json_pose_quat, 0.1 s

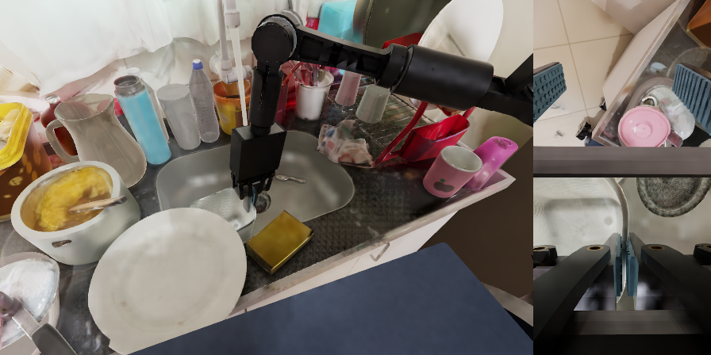R 443 -109 92, -3 13 -99, 20 -97 -13, 3. L 351 500 303, 30 1 -95, 62 -76 19, 84. Base. Head -19 47. Camera 102 -22 573, 63 -24 -74, -32 -95 3
{"right": {"position": [0.443, -0.109, 0.092], "rotation": [0.067, -0.992, -0.104, 0.010], "gripper": 0.003}, "left": {"position": [0.351, 0.500, 0.303], "rotation": [0.047, 0.927, 0.343, 0.145], "gripper": 0.084}, "base": [0.000, 0.000, 0.000], "head": [-0.329, 0.820]}

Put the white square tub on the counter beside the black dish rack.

{"right": {"gripper": 0.000}, "left": {"position": [0.351, 0.501, 0.303]}}
